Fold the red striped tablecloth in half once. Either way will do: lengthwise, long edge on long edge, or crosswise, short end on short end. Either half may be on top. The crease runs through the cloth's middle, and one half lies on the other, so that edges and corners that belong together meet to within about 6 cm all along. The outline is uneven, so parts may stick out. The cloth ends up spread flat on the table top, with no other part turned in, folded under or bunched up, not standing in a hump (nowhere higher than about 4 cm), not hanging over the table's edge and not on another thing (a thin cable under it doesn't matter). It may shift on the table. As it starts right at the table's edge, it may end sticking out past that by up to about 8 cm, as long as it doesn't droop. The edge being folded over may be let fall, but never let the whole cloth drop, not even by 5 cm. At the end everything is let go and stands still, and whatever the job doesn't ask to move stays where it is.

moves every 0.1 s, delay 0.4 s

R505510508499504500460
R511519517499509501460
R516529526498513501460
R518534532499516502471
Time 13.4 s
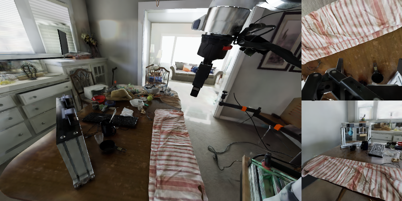C527 R543536336497599517451514414087e646466261

R518537533499517502481
R513527525500513501491
R513527525500513501500
R513527526500514501500
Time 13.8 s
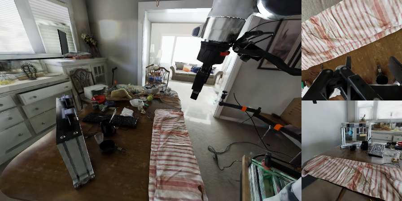C527 R546541339499599515445512418059e645466261

R516531531500516501500
R513525525500512501500
R514527526500512501500
R514529527500513501500
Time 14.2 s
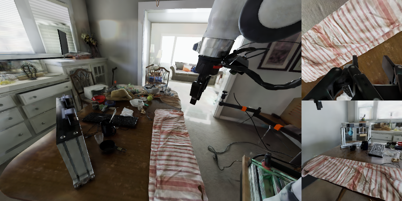C527 R550550347499599513434509425045e642465262

R517532531500515501500
R514526525501512500500
R514528526501513500500
R514529527501514500500
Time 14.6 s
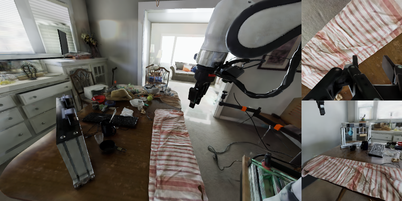C527 R554558353500599511425507434045e638463265

R517533530500515500500
R514526524500512500500
R514529525500512500500
R514530527500513500500
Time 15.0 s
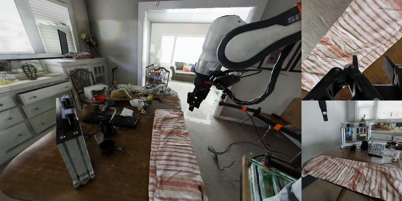C527 R559567360500600509418506444045e633462269

R516534530500515500500
R513527524500511500500
R513529525500512500500
R513531526500513500500
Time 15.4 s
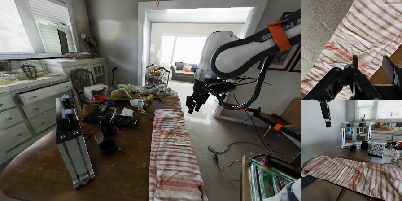C527 R563575366501600508411504454045e628461275

R514534530500514501500
R511527525500511500500
R510529526499512500500
R509530528499513501500
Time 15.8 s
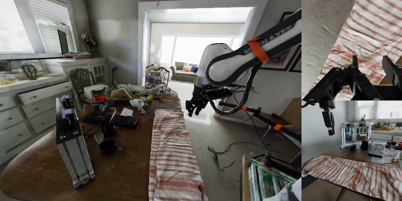C527 R567584372501600506407503465045e623460282

R510534531499514501500
R508528526499511501500
R508531526499512501500
R508533527499513501500
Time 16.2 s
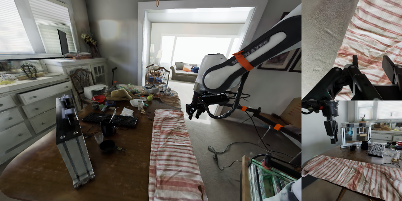C527 R572593378502600505403503475045e619461290

R510537530499514502500
R507529525499511501500
R508532526499510501500
R507535526499511501500
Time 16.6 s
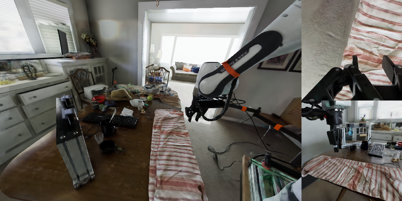C527 R576602384502600504401503485045e613463299

R509540528499512501500
R507532523500509501500
R507535523500508501500
R506537522500508501500
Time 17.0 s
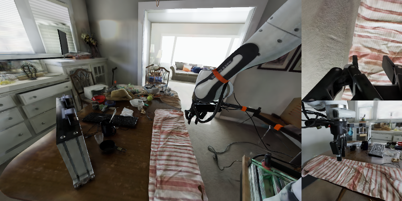C527 R579612389502600502400502496045e608467309

R506538522499508501500
R504534520499507501500
R502531518500505501500
R500527515500503502500
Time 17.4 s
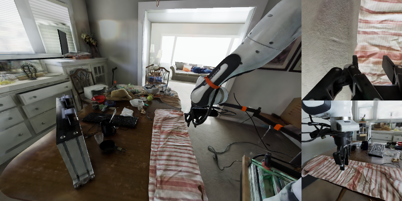C527 R582622394501600501400501505045e604472318

R498523512501502502500
R498519511
R498516510501502502500
R498511509
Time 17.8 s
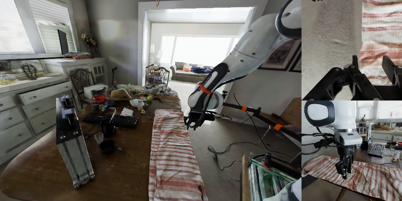C527 R584632397502600499401502512045e601478326

R498510508
R498509507
R498510507
R498510506
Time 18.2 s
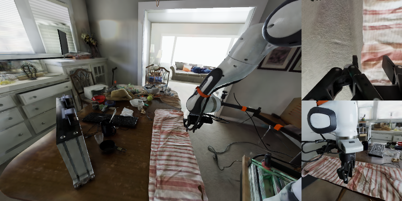C527 R585637399502600500401502514045e599482330

R498508506
R498505506
R498503506
R497501506
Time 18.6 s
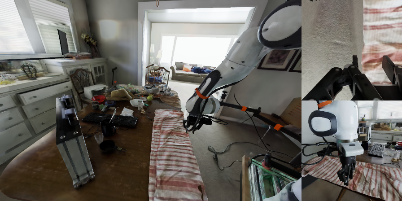C527 R585640399501600500401502514045e599483332

R498501505
R499501503
hold
hold
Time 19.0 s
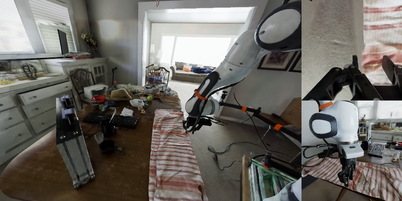C527 R584641399501600500401501514045e599484333

hold
hold
hold
hold
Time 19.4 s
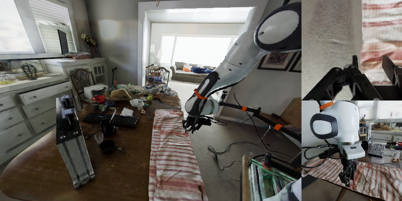C527 R584641401500600500401500514045e599485334

R500502500
R500505500
R500505500
R500507500
R500509500499500499500
R500507501
R500508501
R500508501
R500508500
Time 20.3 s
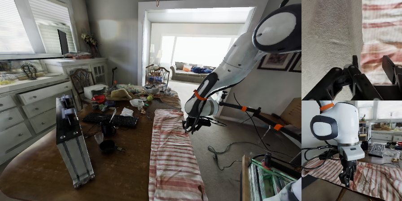C527 R584643400500600500401500514045e599486334

R499509501
R499510501
R499510501
R500510501
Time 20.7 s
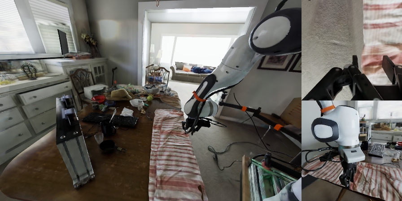C527 R584645400501600499401501514045e598487336

R500510501
R500509501
R500500500
hold
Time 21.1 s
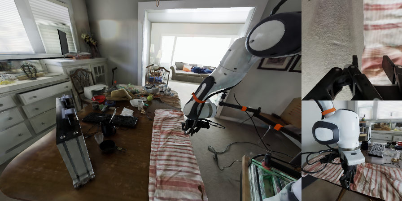C527 R584648400501600499401501514045e597489337

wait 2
R500500500500500500460
R500500500500500500460
R501500499500500500460
R503502497499500499467
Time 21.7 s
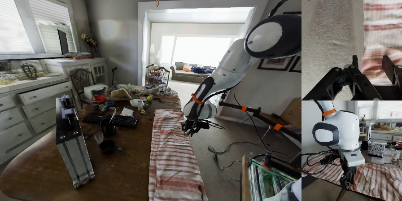C527 R584648400501600499401501514045e597490338

R503503496499500499478
R501502496499500499488
R501501497499500500491
R501501497499500500491
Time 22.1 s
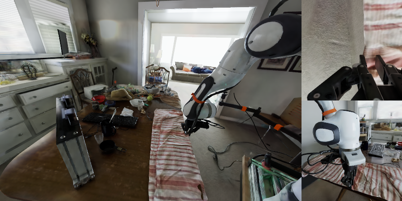C527 R584648401500600500401500514017e597490338

R501501497500500500491
R501501497
R501501497
R501501497
R501501498
R501500498
R501500498
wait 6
R499489499
R498478499
R494461499499500499491
R489445501
R478430503499500497491
R469421504500501496491
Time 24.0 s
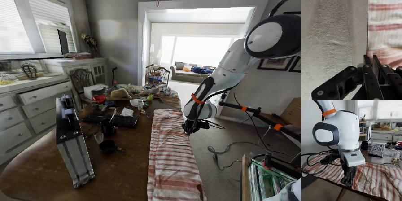C527 R584648401500600500401500514009e597489337

R458423504500501495491
R452428505499501494491
R452442508499501494491
R456454511500502493491
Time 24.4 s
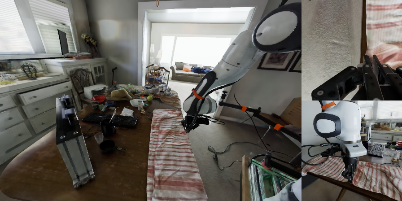C527 R580639401502600499401502513009e597484332

R461463514500502493491
R461472515500502492491
R460477517500502492491
R458482519501502492491
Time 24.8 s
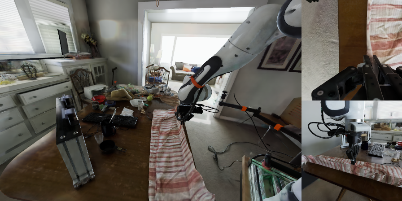C527 R565621401505600498401505512009e595477322

R456490520501502492491
R454495520501502491491
R454499521501502491491
R454505521501502491491
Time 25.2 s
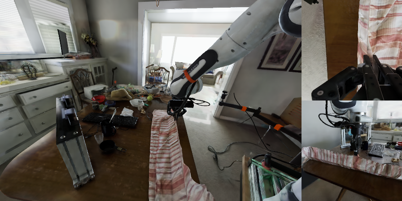C527 R552614401509600497401509513009e591478320

R454509521501502491491
R456512521501502492491
R458517521501502492491
R460521521502502492491
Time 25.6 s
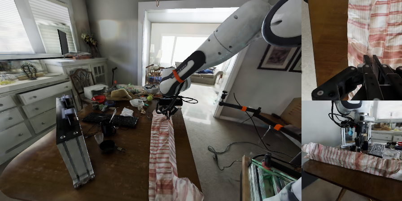C527 R539615403513599496402514513009e584484322

R462524521502502492491
R467528520502502493491
R471530519502502493491
R476529519502502494491
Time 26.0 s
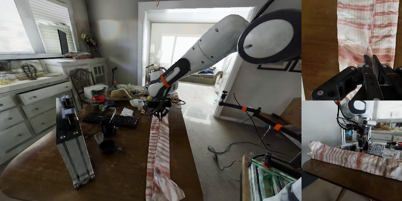C527 R526621405518598495402519512009e576494326

R481521518503502495491
R485516517503502496491
R489510515503502496491
R491506514502502496491
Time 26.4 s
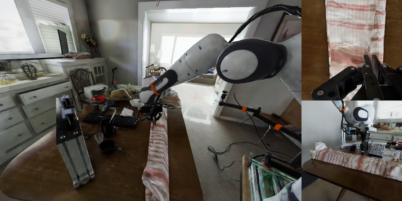C527 R517632406522597494403523512009e569506330

R493503513502502497491
R494501512502502497491
R495498511503502497491
R496498510502502497491
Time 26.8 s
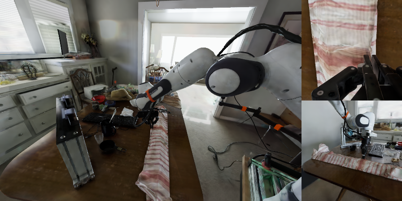C527 R514641407524597494404524512009e566516332

R496497510502502497491
R497498510502502498491
R497498510502502498491
R497495509502502498491
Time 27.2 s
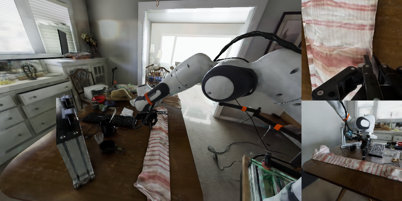C527 R513644408524597494404525512009e565520333

R497493509503502498491
R497491509502502498491
R498491509502502498491
R498491509502502498491
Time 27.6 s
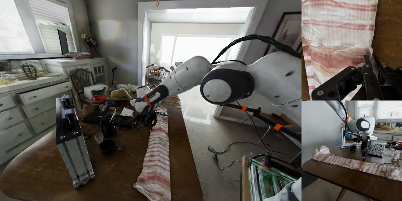C527 R513647408525597494404525512009e564522333

R498491509502502498491
R499492508502501498491
R500494506
R500497504
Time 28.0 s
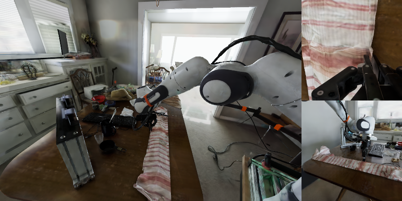C527 R512647408525597494404525512009e564522333

hold
hold
hold
hold
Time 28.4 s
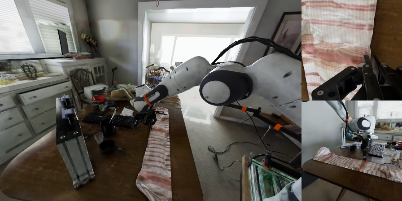C527 R512645410526596496405527513009e564523334

hold
hold
hold
R500499499500500500516
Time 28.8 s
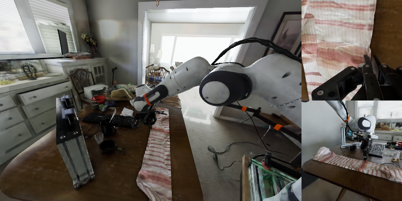C527 R512645411527596496405527514009e564524334

R500499499500500500516
R500499499500500500516
R500499499500500500507
hold
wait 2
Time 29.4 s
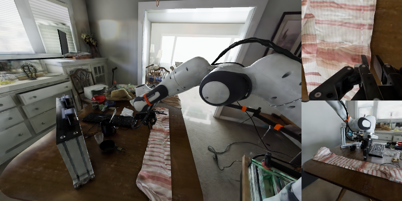C527 R512645411527596496405527513021e564524334

hold
hold
hold
hold
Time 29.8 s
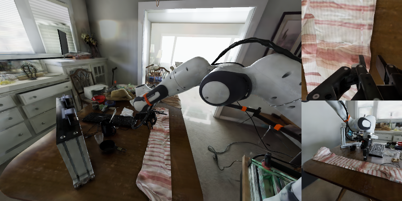C527 R512645411527596496405527513025e564524334

R499487500500500500535
R497475500500500500535
R495452500500500500532
R494433499500500500523
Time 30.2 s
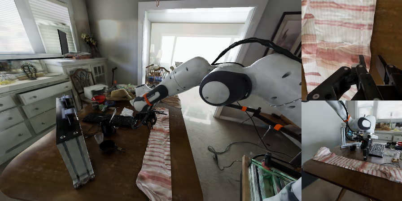C527 R512645411527596496405527513025e564523334

R493420499500500500513
R494415498
R498440498
R502467498
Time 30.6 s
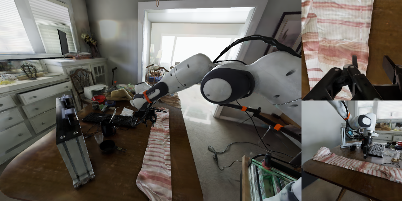C527 R510638411526596496405526514051e565520333

R505491499
R506504499
R506507499
R505506500
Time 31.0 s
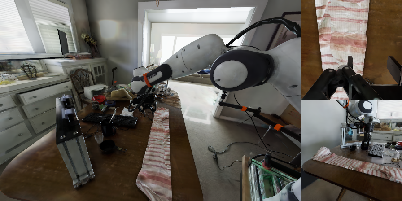C527 R507615411525597496404525514059e567510330

R503504501
R501502501
hold
hold
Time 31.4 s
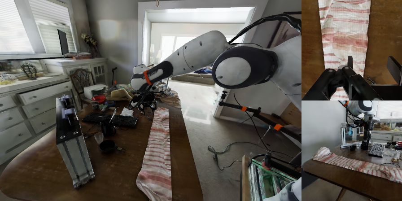C527 R508614411525597496404526514059e567509330

hold
hold
hold
hold
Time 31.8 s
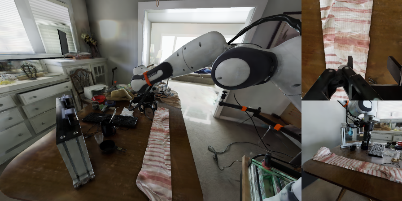C527 R508615411527596496405527514059e567509330

hold
hold
hold
hold
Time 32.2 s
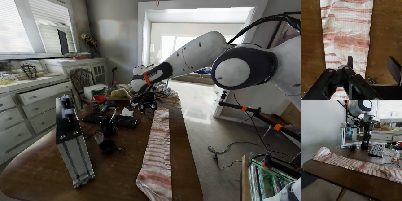C527 R508615411527596496405527514059e567509330

hold
hold
hold
hold
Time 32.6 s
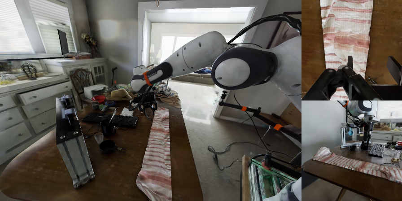C527 R508615411527596496405527514059e567509330

hold
hold
hold
hold
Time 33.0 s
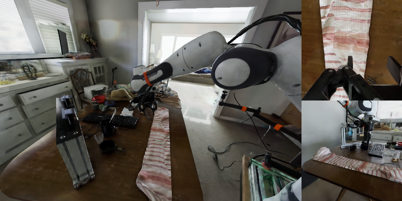C527 R508615411526596496405527514059e567509330

done
